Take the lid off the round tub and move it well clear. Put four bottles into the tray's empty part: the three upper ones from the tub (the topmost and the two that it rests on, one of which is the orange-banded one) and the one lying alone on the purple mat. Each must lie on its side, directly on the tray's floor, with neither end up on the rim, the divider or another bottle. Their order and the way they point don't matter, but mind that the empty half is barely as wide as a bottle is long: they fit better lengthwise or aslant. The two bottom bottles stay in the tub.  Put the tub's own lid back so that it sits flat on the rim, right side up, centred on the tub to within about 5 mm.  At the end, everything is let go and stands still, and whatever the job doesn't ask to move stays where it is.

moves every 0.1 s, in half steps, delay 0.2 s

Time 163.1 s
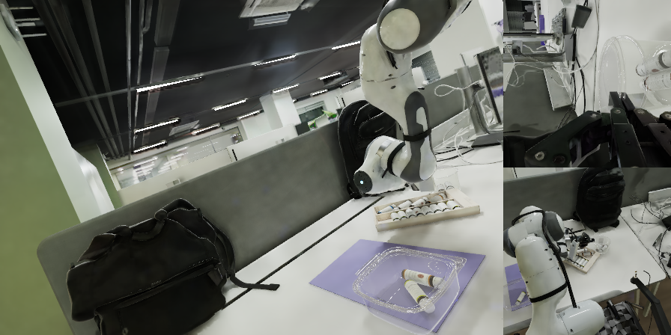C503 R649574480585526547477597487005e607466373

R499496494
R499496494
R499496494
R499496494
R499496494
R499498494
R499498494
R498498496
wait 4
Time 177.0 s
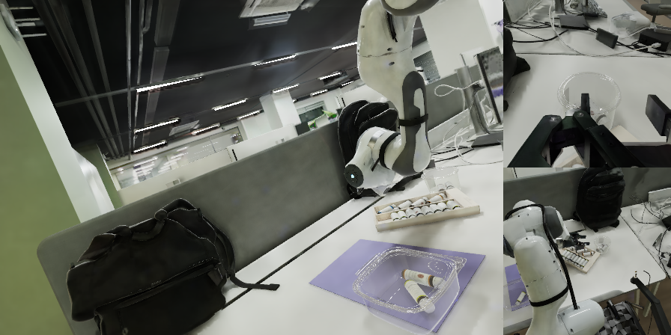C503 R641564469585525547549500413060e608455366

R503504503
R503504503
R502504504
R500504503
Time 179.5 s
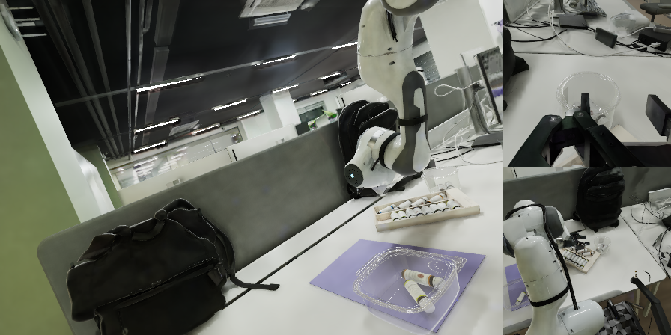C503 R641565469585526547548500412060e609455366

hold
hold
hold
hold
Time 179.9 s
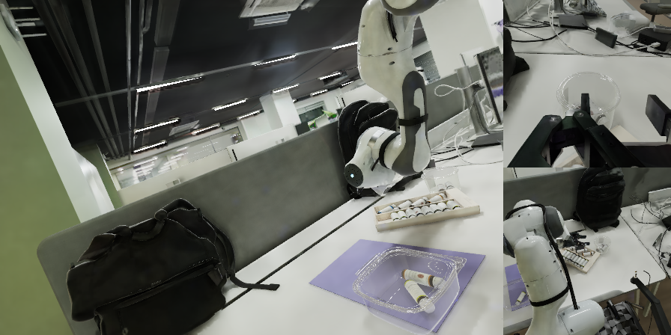C503 R641565469585526547548500412060e609455366

hold
hold
hold
hold
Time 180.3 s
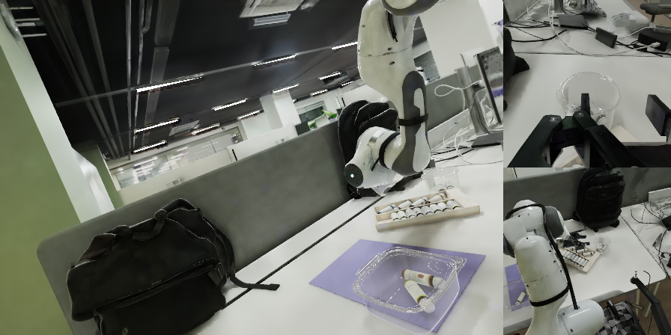C503 R641565469585526547548500412060e609455366

hold
hold
hold
hold
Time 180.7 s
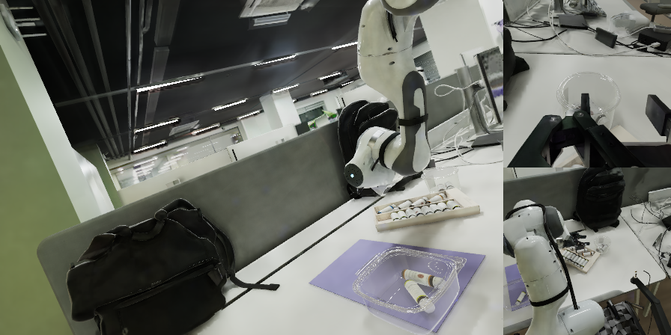C503 R641565469585526547548500412060e609455366

done
